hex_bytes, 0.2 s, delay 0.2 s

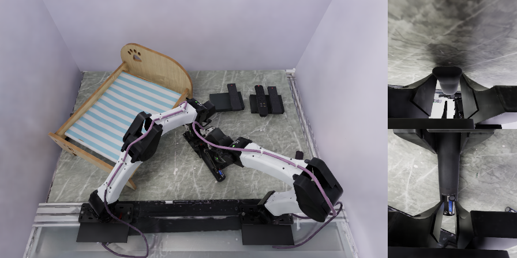R 108 894 353, -21 92 33, 85 0 52, 20. L 56 942 430, 13 97 -20, 85 -1 52, 41. Camera 958, 1 86 50, 100 -2 0

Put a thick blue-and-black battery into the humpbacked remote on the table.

7E480881A800800800EF7800800800800800800FFF
